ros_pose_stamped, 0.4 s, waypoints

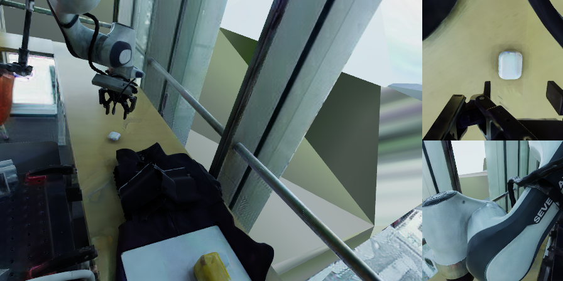R 533 479 118, 1 0 -100, -84 54 -1, 68. Camera 305 -414 608, 56 67 -48, 82 -49 29
pose: {position: {x: 0.5326, y: 0.4793, z: 0.1178}, orientation: {x: -0.479, y: 0.878, z: -0.004, w: 0.005}}
gripper: {position: 0.0683}

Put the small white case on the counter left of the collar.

pose: {position: {x: 0.5245, y: 0.4750, z: 0.1255}, orientation: {x: -0.480, y: 0.877, z: 0.000, w: -0.006}}
gripper: {position: 0.0679}
